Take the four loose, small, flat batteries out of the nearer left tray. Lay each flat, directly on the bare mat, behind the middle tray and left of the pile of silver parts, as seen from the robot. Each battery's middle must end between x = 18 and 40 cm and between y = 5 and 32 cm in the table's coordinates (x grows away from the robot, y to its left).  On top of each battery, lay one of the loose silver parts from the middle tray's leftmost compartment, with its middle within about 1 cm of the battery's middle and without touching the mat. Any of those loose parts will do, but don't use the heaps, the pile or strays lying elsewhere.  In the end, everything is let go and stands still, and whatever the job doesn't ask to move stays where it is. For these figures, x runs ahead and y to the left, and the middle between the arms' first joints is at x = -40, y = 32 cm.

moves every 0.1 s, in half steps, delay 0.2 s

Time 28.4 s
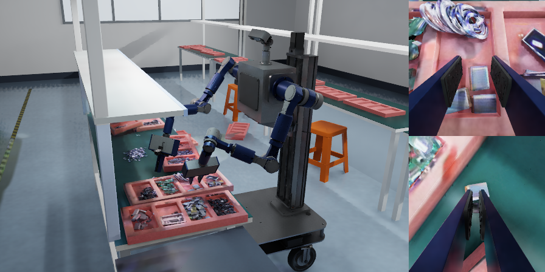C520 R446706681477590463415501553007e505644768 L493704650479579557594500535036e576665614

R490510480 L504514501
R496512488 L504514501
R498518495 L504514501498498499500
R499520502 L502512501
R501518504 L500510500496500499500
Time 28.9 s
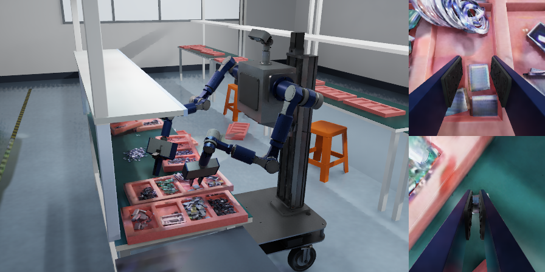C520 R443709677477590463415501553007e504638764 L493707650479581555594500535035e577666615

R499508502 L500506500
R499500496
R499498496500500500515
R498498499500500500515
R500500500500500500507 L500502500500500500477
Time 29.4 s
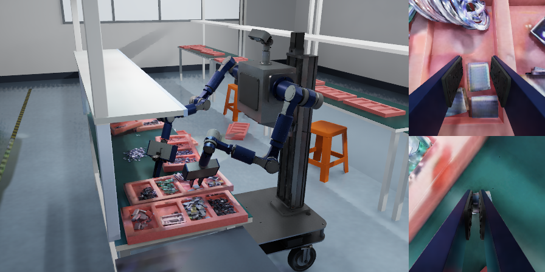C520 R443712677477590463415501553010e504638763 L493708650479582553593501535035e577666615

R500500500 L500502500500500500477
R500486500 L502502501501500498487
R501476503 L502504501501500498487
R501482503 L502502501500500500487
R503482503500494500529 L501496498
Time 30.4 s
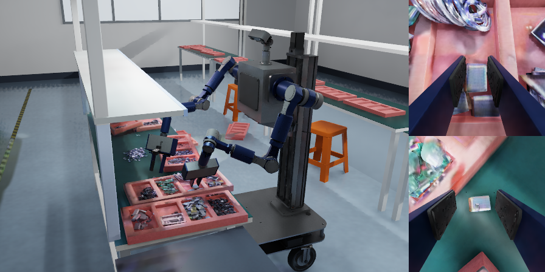C520 R445703677481590460411500545050e503639765 L493707650479582553593500536026e576665615

R508486507500486500500 L499480497
R508492507500490500500 L497480501500496500490
R509492510500488500500 L494476504500494500490
R509492510500486500500 L492472504500494500490
R509492510500486500500 L492472504500492500490
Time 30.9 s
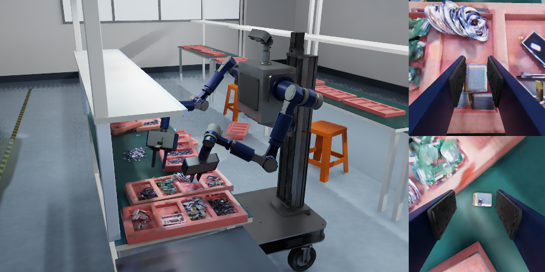C520 R447699679486589457405500531050e501640768 L493701651478582553593500538026e575664615

R509490510500488500500 L490472503500492500490
R508492507499490502500 L492478504500494500490
R510494508497488501500 L485484505502494501490
R513494511498486499500 L478488509502492501490
R512494513500486500500 L475490510502492501490
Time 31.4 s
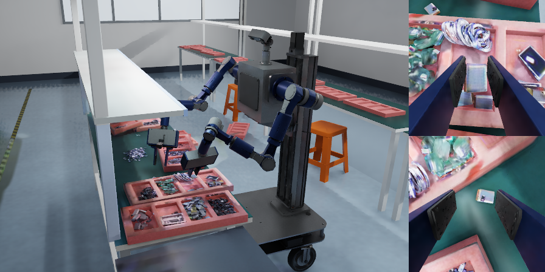C520 R450697681491589456402500519050e500642771 L490694652475582552590500544026e572664616

R512494513500486500500 L475490510501492503490
R512494513498486499500 L476488508501492503490
R509496510498490499500 L481492506500494500490
R511498512498490499500 L478494507500494500490
R514498514498488499500 L475496510502494501490
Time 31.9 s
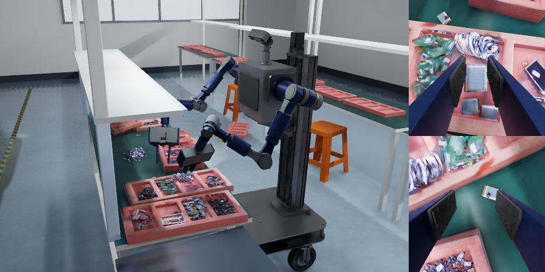C520 R453695684497589454400500507050e499644774 L484692654471581551587500550026e570663619

R514498515500486500500 L473496511502492501490
R514498514497486501500 L473496510502492501490
R516498514497488501500 L473496510501494503490
R514500514500490500500 L478498507501494503490
R512500513498488499500 L480498510502494501490
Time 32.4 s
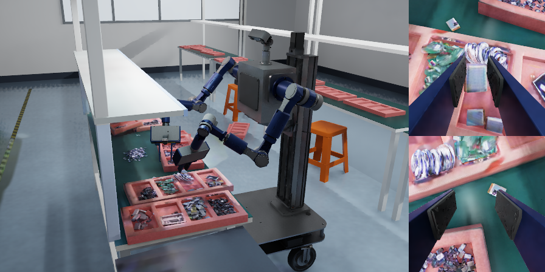C520 R456694687502588452400499495050e499646777 L478691656467580550583500555026e566661622

R514500514498488499500 L475500510502494501490
R515500516498488499500 L473500510502494501490
R515498516498486499500 L473500510502494501490
R515500516498486499500 L473498511502494501490
R514500514498488499500 L475498510502494501490
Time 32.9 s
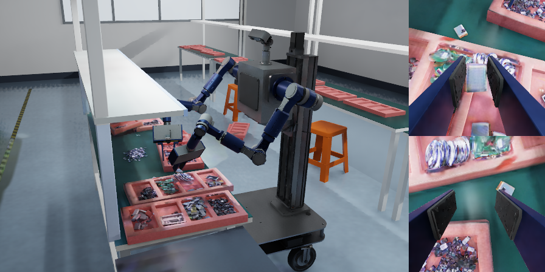C520 R460694691507587451401500484050e499648781 L471691659464579549580500560026e564660624

R514500515498490499500 L476500508501494503490
R514500515498488499500 L476500508501494503490
R515500516498486499500 L473500510502494501490
R515498516498488499500 L473500511502494501490
R515500516498488499500 L473498511501492503490
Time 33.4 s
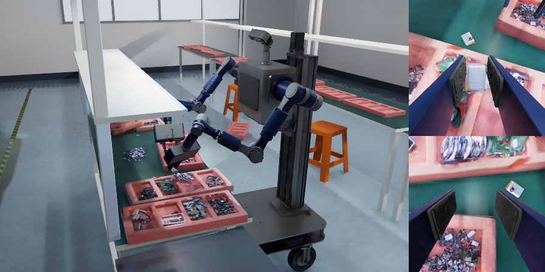C520 R464694695514586451404500473050e498649784 L465691661460578548577500564026e562658627

R514500514498488499500 L475500510502494501490
R514500514498488499500 L476500508502494501490
R514498515498488499500 L475498510501494503490
R515500516498488499500 L475500510501494503490
R515500516498486499500 L473500510502494501490
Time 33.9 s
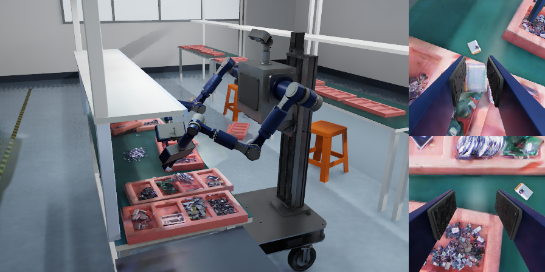C520 R468693699520585451408499462050e498650787 L458691664456577547573500569026e559656630

R515500516499486497500 L473500511502494501490
R514500514499488497500 L475498510500494500490
R514500514498488499500 L476498508499494502490
R515498516498488499500 L473498510501494503490
R515498518498488499500 L473500510502494501490
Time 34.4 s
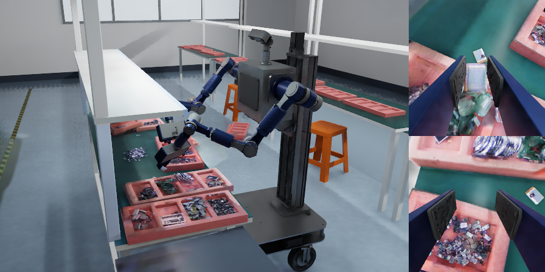C520 R472693703526584452413500451050e497651789 L451691666453576545569500573026e556654633

R515500516498486499500 L473500510502492501490
R515500516498486499500 L473500510501492503490
R512498513500490500500 L478500509
R514500515501488498500 L478500509502496501490
R517500517499486497500 L475502510502494501490
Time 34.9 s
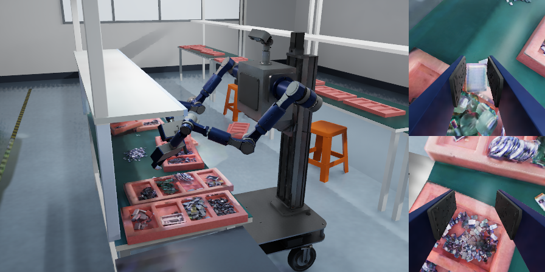C520 R476693707532583454419499441050e497651792 L444691669449575543564500577026e553651636

R517498519499486497500 L473504510501492503490
R517498519498484499500 L473502511501492503490
R517500517498484499500 L475502510501494503490
R511500510498492499500 L485500505
R511498512499492497500 L485506505500496500490
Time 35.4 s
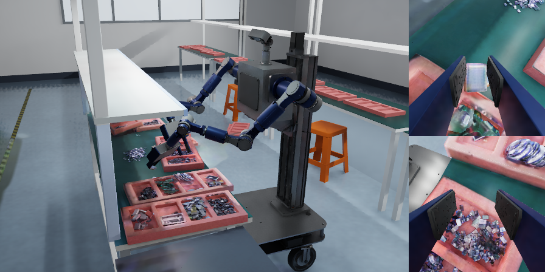C520 R481693711539582458428500431050e496651793 L438692672446573540559500580026e551648639

R515498518499486497500 L478510507500494500490
R519500519499484497500 L475510510502492501490
R519500519499484497500 L475510510502492501490
R514498514498488499500 L483506507
R514498515498488499500 L486510504499496502490
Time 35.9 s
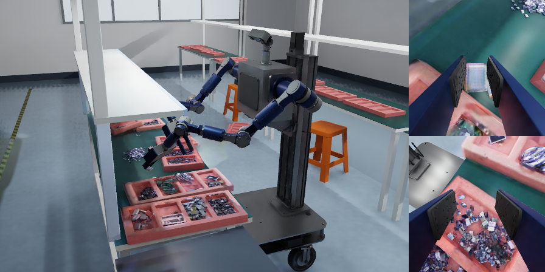C520 R485693715545581462436500423050e496651794 L433694673443573538555500583026e549645641

R517500519499486497500 L488520504
R517500519499486497500 L490522505500496500490
R514500514498488499500 L490516503
R511506512500490500500 L492514504502496501490
R509512510500490500500 L493514502
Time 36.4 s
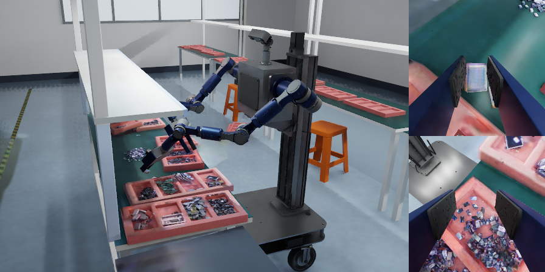C520 R489693719551579467446499416050e495651795 L429698675441573536552500585026e547643643

R508514507500490500500 L495514502
R506512506502492501500 L496512501500498500490
R506510506502494501500 L495510502
R502506505 L497508501
R501508503 L498504499500498500490
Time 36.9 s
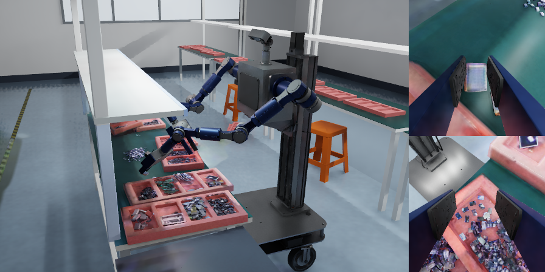C520 R491696722553580471453500412050e495651796 L428702675440572535550500587026e546641643

R500510500 L499506502
R500510500499498502500 L499506502
R500508500 L498506499
R500508500 L498506499
R500508500502498501500 L500504500
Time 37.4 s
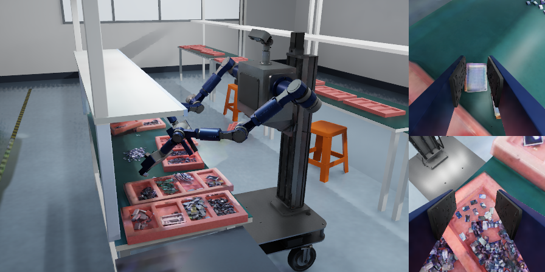C520 R491697722553580472454499411050e495651796 L427704675440572534549500587026e546641644

R500508500 L500504500500498500490
R500508500 L500506500
R500508500 L499506502
R500508500 L497506501
R502508501499498502500 L497506501
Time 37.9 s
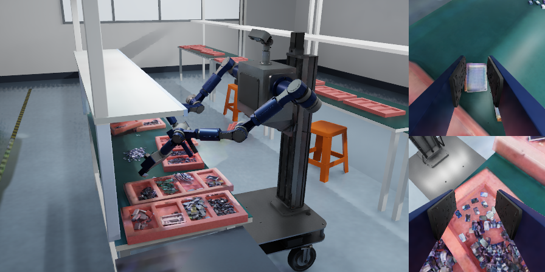C520 R491700723553581474455500411050e496651796 L427705675439572534549500587026e545640644

R502508501 L498506499
R500508500 L500508500500498500490
R500506500 L500504500
hold
hold
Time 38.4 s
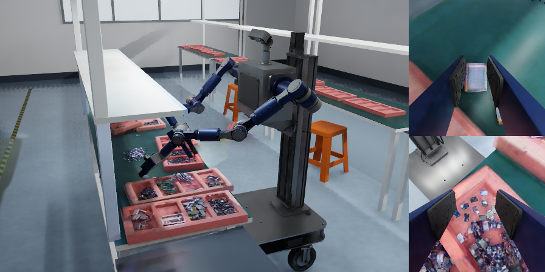C520 R491702723552581474456499410050e496652796 L426706675439572533548500588026e545639644

hold
hold
R497502501502498501464 L499506502
R496502501502498501464 L499512502
R499508502502500501485 L499516502
R501510503 L500516500
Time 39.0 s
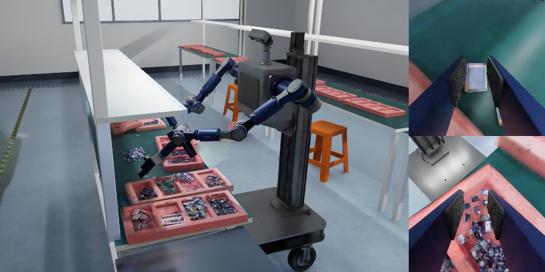C520 R492703723553581475457500410023e496652796 L427708675439572533548500588026e545639644

R502510501499498502500 L500512500
R501510498 L500508500
R501512498 L498504499499500502514
R500514500502498501500 L500500500500500500514
R500516500 L500500500500500500506
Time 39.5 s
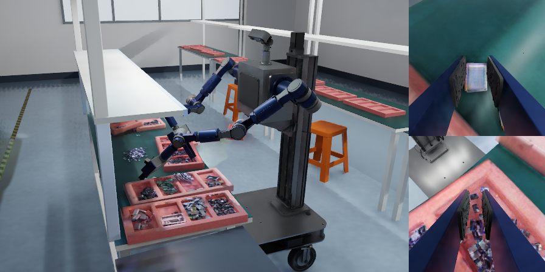C520 R491704723552582475457499410015e496652795 L427711675439572533547500588029e544638645

R500514500 L500498500
R500512500501500503500 L500488500
R500510500 L500476500
R502506501 L501484498
R500502500500492500500 L505484498500502500527
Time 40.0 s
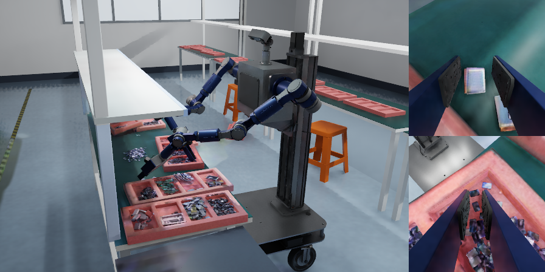C520 R491708723551583477458500409015e496652795 L426708676439572533548500588039e545639645

R499500502500486500500 L508476496500504500527
R499498502500486500500 L508474496500504500509
R499498502500486500500 L508474496
R500500500500488500500 L506482496500502500500
R500500500500492500500 L508482494500504500500
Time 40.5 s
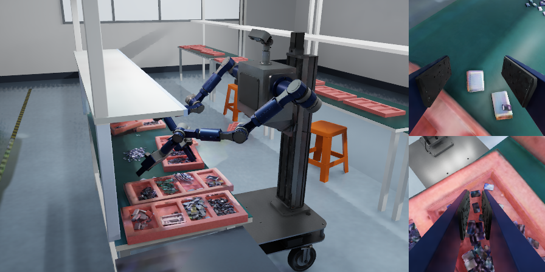C520 R492709723553583481467500406014e495650792 L427702675439571535550500587065e546642644

R502500501500492500500 L513478492500506500500
R501500503500490500500 L515478493500508500500
R501500503502490501500 L515478493501506498500
R500500500502490501500 L514476490500506500500
R500502500500490500500 L514478490500506500500
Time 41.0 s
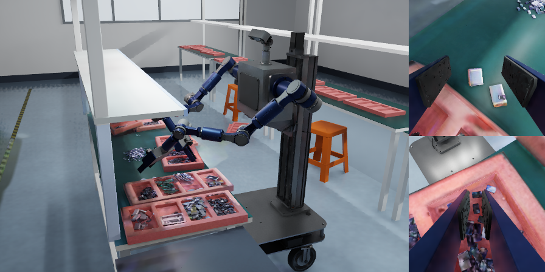C520 R492709723554583486475500403014e494647789 L430697674441572537554500584066e548644641

R499502502500492500500 L513482492500506500500
R499500502500492500500 L516486491498506499500
R500500500500492500500 L521492488498506499500
R502502501500492500500 L524494485500506500500
R502502501500490500500 L526494486501506498500
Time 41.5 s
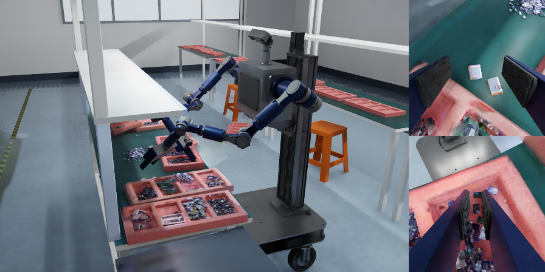C520 R492709723555583491484500401014e493644786 L434692671443572540558501581066e549646638

R499500502499490502500 L526494486501506498500
R499500502499492502500 L524492485500508500500
R500502500500492500500 L524494485500508500500
R500502500500494500500 L516496491
R498500499500498500486 L519498490498504499500
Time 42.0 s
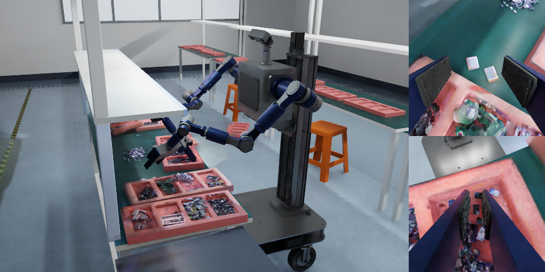C520 R492709724556583495492499400014e493642783 L440690668447572544564500577066e552649635

R498500499500500500486 L524500487498506499500
R498500499500500500494 L524502485
R500500500500500500494 L524500485500504500500
R500500500500500500494 L527500484500506500500
L527500484501506498500
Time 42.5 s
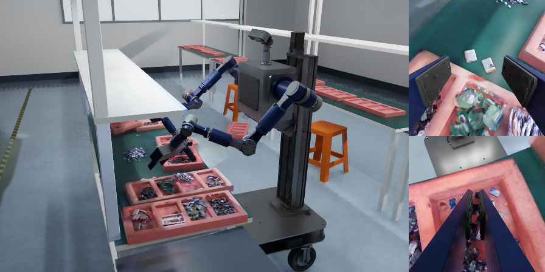C520 R492709724556583496493500400007e492640782 L446689665449573546567501574066e554652632

L526502486499506497500
L519500490
L519500490500504500500
L524500487500506500500
L527502484500506500500
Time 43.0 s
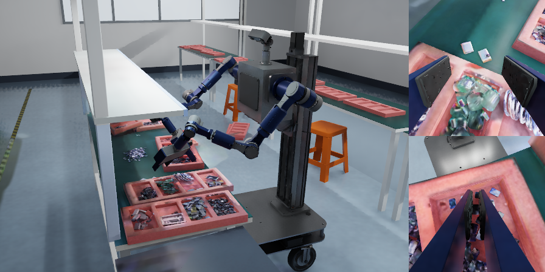C520 R492709724556583496493500400007e492640782 L452689662452573548571500571066e557654628

L525500483500506500500
L524500485498506499500
L526500486498506499500
L527502484500506500500
L519502488
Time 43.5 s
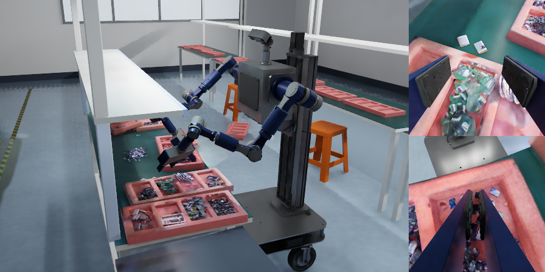C520 R492709724556583496493500400007e492640782 L458689658455574550575500567066e560656625

L519500490500504500500
R500496500 L524500487498506499500
R500496500 L527500484498506499500
R500496500 L526500486500506500500
R499494502 L526500486500506500500
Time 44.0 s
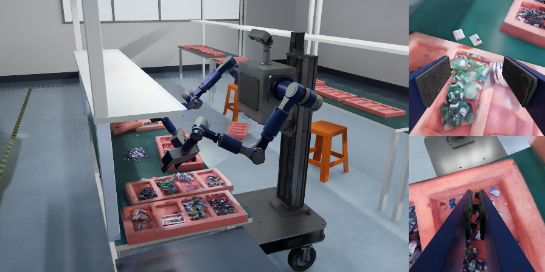C520 R492708724556583496494500400007e492640782 L464689655457574552578501563066e563658621

R499494502 L526500486499506497500
R500494500 L525500483499506497500
R502496501 L519500488
R502492501 L519502490500504500500
R501488498 L524500487500506500500
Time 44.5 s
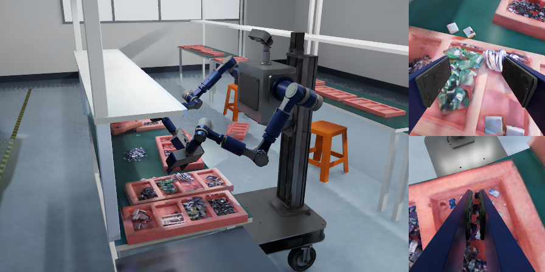C520 R492708723556583496494499400007e492640782 L470689651461574554581500559066e566659618

R501486498 L526500486500506500500
R501486498500502500494 L526500486498506499500
R501486498 L526502486498506499500
R500486500500504500494 L527500484500506500500
R500488500 L522500487500506500500
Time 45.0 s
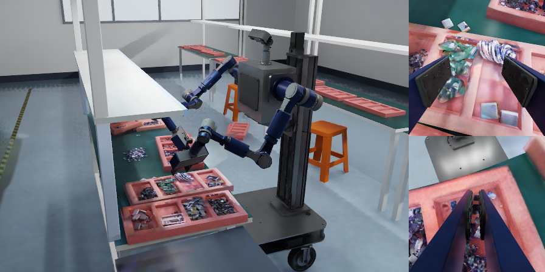C520 R492705723555583496494500400007e492640782 L476689648464575556584500554066e568660615

R499490497500506500494 L521504488498506499500
R496490494503510499494 L524506487
R493488495501512498494 L526506486498504499500
R495488496500512500494 L526506486498506499500
R496488494500510500494 L526506486498506499500
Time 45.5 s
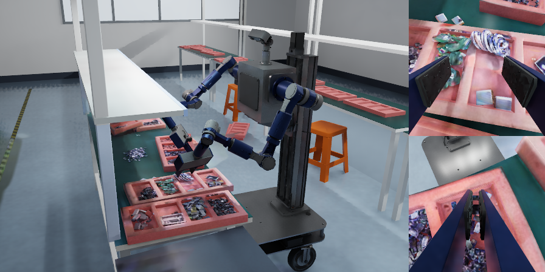C520 R491702722555583493487500401007e492640784 L482690644467575557586500550066e571661612

R497492497 L516504491
R494492494500510500494 L510514495499502497500
R489488490500518500494 L508524494497500497500
R487486489501520498494 L510528495
R488488492501518498494 L510524495496500499500
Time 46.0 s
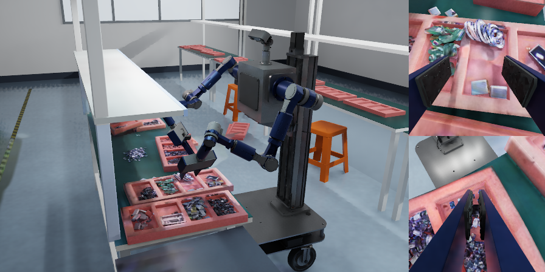C520 R489699721554583488478500403007e492641785 L486693642470576557588500547066e574662610

R485490488500520500494 L505524498
R482492485500524500494 L501524498496498499500
R481490483498524499494 L502524501494498498500
R478492484499524497494 L502518501
R478496484501524498494 L502512501
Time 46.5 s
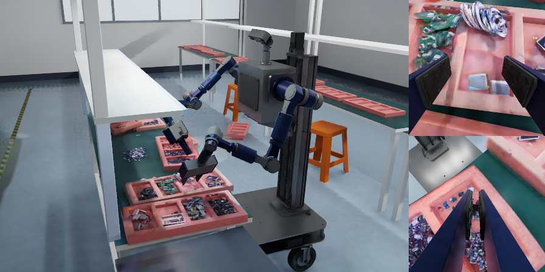C520 R485696717551583477459500409007e492643787 L488699641470579554588500548066e576663610

R479496482500524500494 L500510500
R487498489500516500494 L500508500498498499500
R487500489499514497494
R480500484499520497494
R478500484500522500494
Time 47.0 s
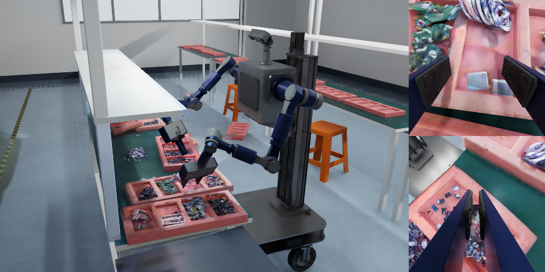C520 R480695713546583467442500418007e493645788 L488702641470580553587500549066e577664611

R483500488500516500494
R483500488501516498494
R480500484499520497494
R479500482498522499494
R483500488500516500494
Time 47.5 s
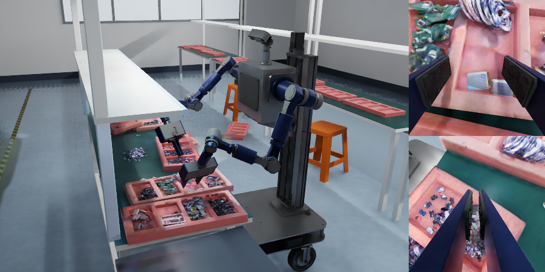C520 R474695709540582459429500430007e493646789 L488702641470580553587500549066e577664611

R483500488500516500494
R480500484499520497494
R479500482499522497494
R483500488500518500494
R484500486500516500494
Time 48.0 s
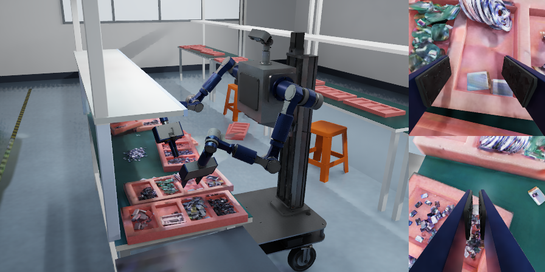C520 R468696705532582452417500444007e495648789 L488702641470580553587500549066e577664611

R480500484498520499494
R478500484498522499494
R485500488501516498494
R486500486501516498494
R480500484498520499494
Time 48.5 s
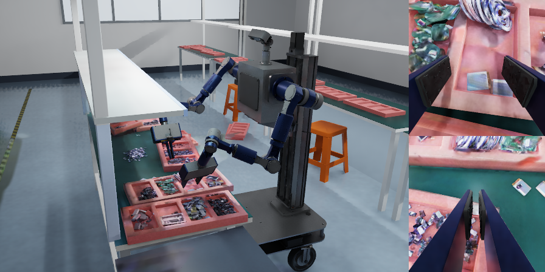C520 R463696702524581447409500459007e497650789 L488702641470580553587500549066e577664611

R478500484498522499494
R483500488498516499494
R484500486498516499494
R480500484500520500494
R478500484500522500494
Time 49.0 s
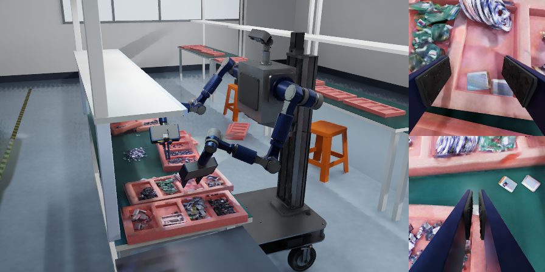C520 R458696698515581443403500475007e498651788 L488702641470580553587500549066e577664611

R483500488498516499494
R484500486498516499494
R480500484499520497494
R479500482500522500494
R483500488500516500494
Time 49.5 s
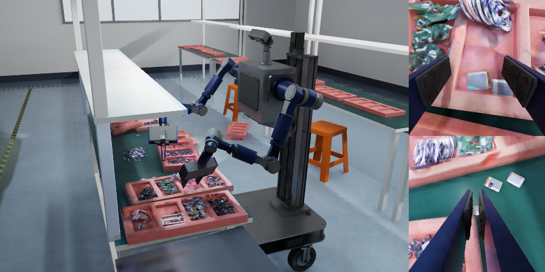C520 R452696694504580440400499492007e501653786 L488702641470580553587500549066e577664611

R485500488498516499494
R480502484498520499494
R479502482498522499494
R485500488500516500494
R487502489500516500494
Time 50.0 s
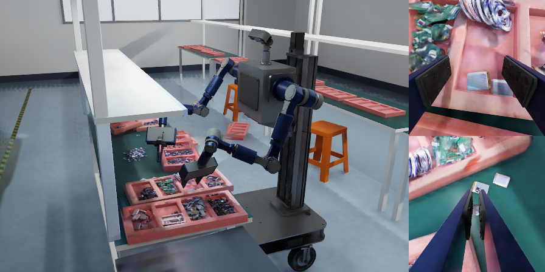C520 R446696690493580440401499510007e503654783 L488702641470580553587500549066e577664611

R482504485498520499494
R484506486498518499494
R487504489500514500494
R488506492501514498494
R488506492500516500494
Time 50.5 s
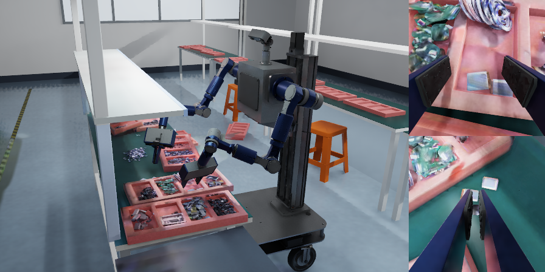C520 R442697687483579441404499526007e505654780 L488702641470580553587500549066e577664611

R490508492500514500494
R492508493498512499494
R496504494498508499494
R497506497501508498494
R497506497501508498494
